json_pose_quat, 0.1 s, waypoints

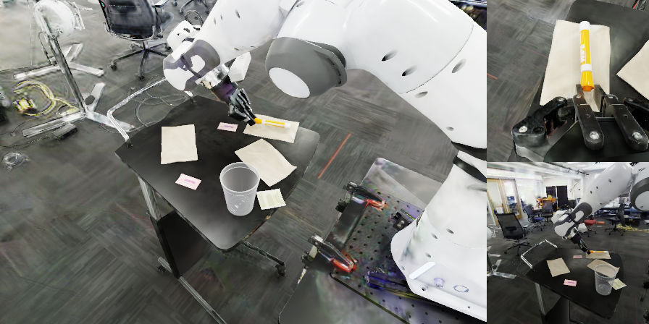R 570 -161 33, -58 -26 -77, -43 90 1, 18. Camera 147 475 624, 40 -56 -72, -81 -58 0
{"arm": {"position": [0.570, -0.161, 0.033], "rotation": [0.329, 0.208, -0.919, 0.069], "gripper": 0.018}}

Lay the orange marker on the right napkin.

{"arm": {"position": [0.568, -0.163, 0.017], "rotation": [0.326, 0.207, -0.920, 0.072], "gripper": 0.000}}
